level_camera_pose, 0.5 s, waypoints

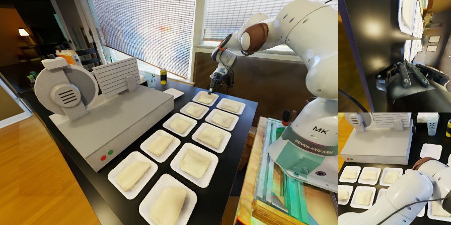R 289 442 822, -51 53 -68, -32 -85 -43, 9. Camera 473, -2 59 80, 100 4 0
R572611455449553432468415457009

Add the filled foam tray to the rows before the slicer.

R572613455452560436464420452009
